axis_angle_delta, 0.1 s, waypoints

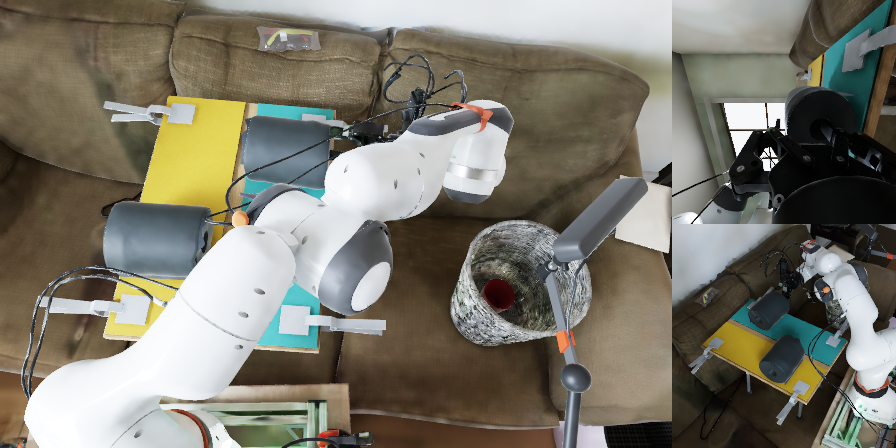R 559 -246 627, 15 99 0, -2 0 -100, 74. Camera 3 -204 1413, 43 -6 -90, -1 -100 6

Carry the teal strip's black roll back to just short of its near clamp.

position: -1.1 2.7 0.6; rotation: 0.16 -0.34 0.93 2.6
